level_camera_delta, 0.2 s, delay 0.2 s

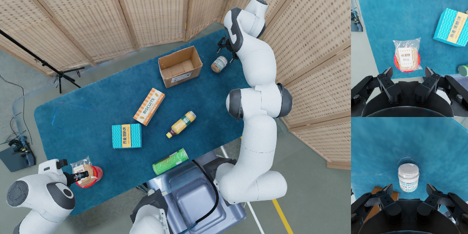R 296 998 559, -26 92 -31, 74 -1 -67, 85. L -448 876 -114, -1 100 0, 94 1 33, 85. Camera 1101, 0 98 19, 100 0 0

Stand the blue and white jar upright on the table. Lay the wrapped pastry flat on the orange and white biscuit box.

R499502501498499503500 L490509502501487499500
